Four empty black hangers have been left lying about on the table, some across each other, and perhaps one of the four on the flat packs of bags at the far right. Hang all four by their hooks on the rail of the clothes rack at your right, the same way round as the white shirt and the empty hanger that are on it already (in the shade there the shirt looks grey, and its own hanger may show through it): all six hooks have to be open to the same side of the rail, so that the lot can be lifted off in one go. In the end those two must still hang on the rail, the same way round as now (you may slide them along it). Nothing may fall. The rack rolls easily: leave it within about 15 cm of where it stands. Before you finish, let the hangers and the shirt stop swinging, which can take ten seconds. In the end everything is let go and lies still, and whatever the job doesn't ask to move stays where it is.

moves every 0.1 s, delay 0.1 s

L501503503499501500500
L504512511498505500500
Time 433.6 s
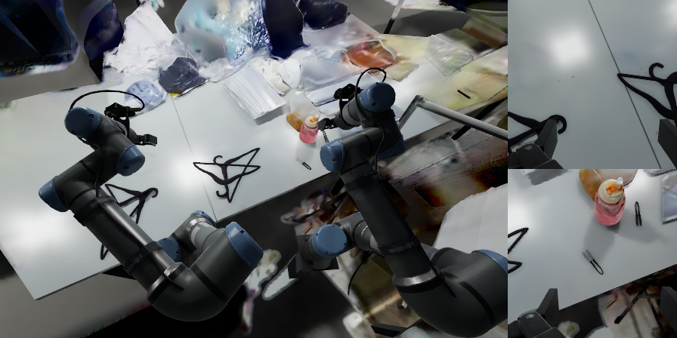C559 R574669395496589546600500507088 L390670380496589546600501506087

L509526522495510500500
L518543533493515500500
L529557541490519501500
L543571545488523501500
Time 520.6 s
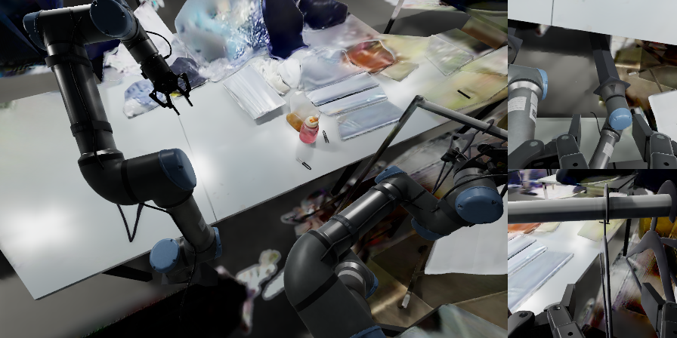C559 R666649350556539573579500439060 L439638391544581462578487562047

R451467524494484506500
R451467523495484505500
R450467523495485505500
R450466523495485505500
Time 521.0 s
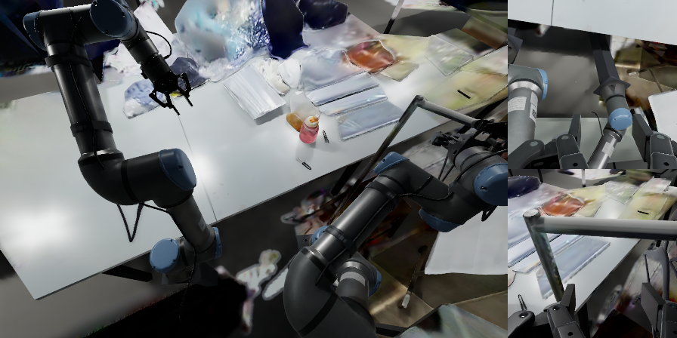C559 R648637358538548579590502456060 L439638391544581462578487562047

R450466523494484505500
R451466523495484506500
R451467523495484506500
R451467523495485506500
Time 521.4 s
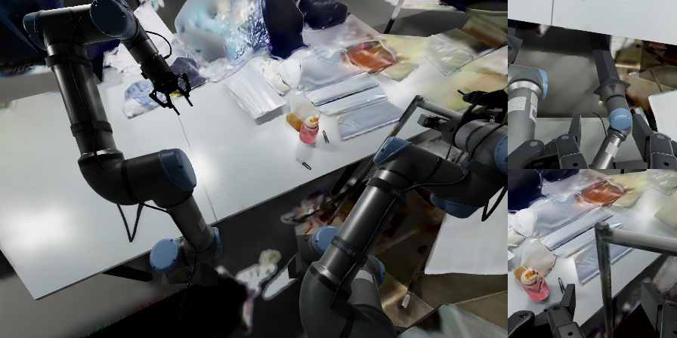C559 R630625366519556581596506474060 L439638391544581462578487562047

R451467523494484505500
R451467523494484505500
R452468523494484506500
R469480514497491504500
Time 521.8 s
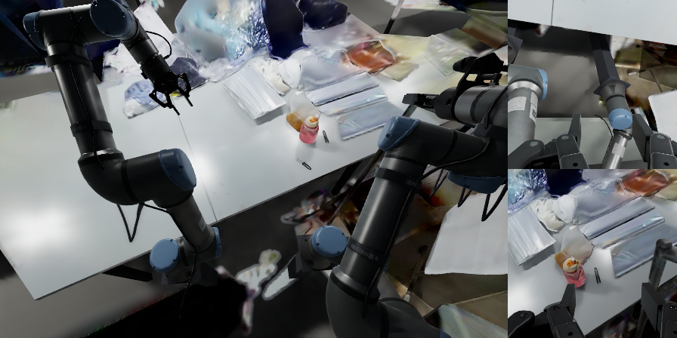C559 R612613374499563578599511493060 L439638391544581462578487562047

R487491506499496502500
hold
hold
hold
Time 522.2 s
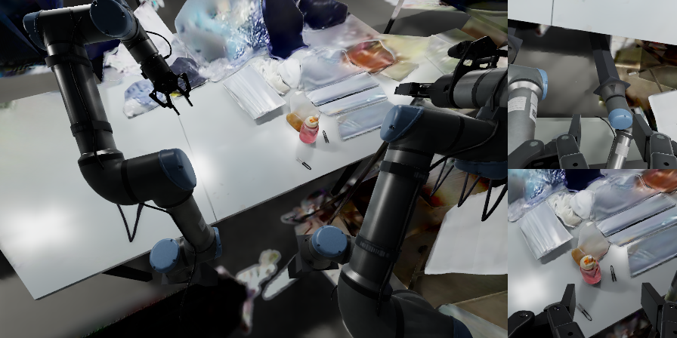C559 R607610376492564577599514498060 L439638391544581462578487562047

hold
L498502501
L493507506
L486514513501498501500
L477522521502496502500
L470530526503495503500
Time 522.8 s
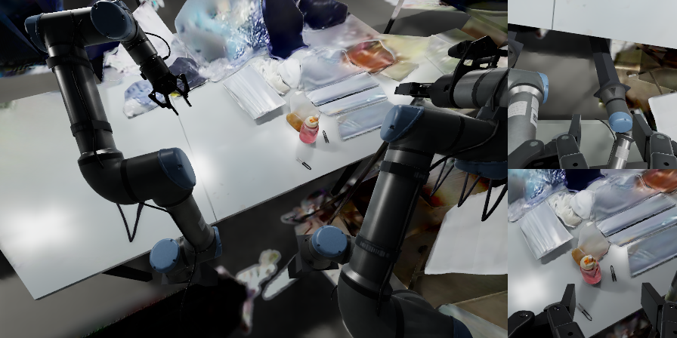C559 R606610376492564577599514498060 L435641394544582463577487562047

L463537529503495504500
L456544531503494505500
L449550533504493506500
L443557533504492506500
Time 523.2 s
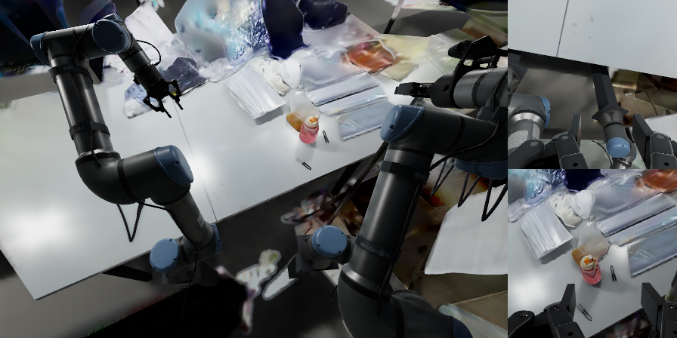C559 R606610376492564577599514498060 L421655404542586469573489567047

L438562530504491506500
L433567525504490507500
L430571520504490508500
L429574514504489508500
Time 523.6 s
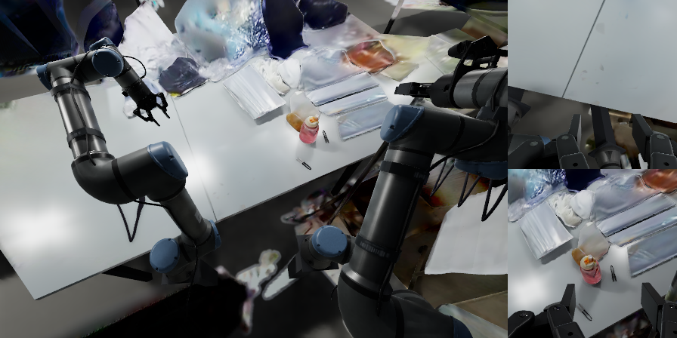C559 R606610376492564577599514499060 L398678415537590478566491574047

L429575507504489508500
L429577500504488508500
L431576492504489509500
L434575485504488509500
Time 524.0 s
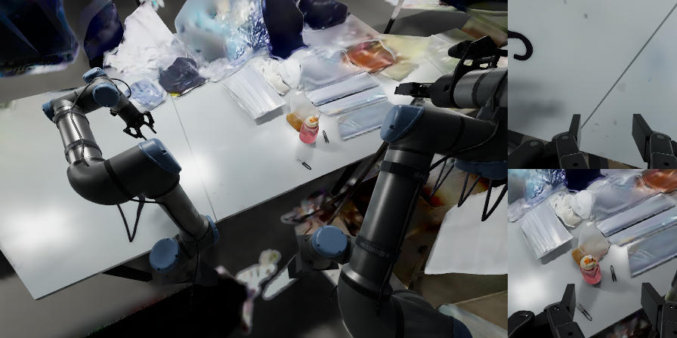C559 R606610376492564577599514499060 L373706416529595488556493583047

L438572478503488509500
L444568473503488509500
L450564468502489509500
L456561464502489509500
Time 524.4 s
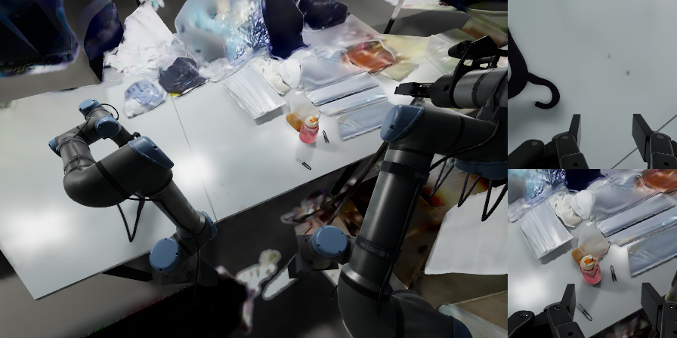C559 R606610376492564577599514499060 L351732408519598495544496590047

L462554462501489508500
L468549461501490508500
L474543463501491507500
L480538464501492507500
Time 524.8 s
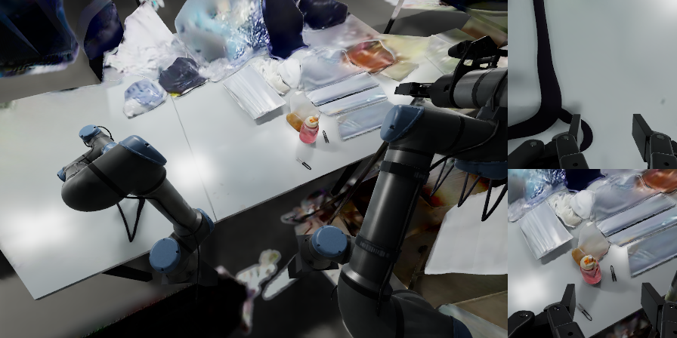C559 R606610376492564577599514499060 L338751394509600498532498595047

L484531467501492506500
L488525471500493505500
L491518477500494504500
L494513483500496503500
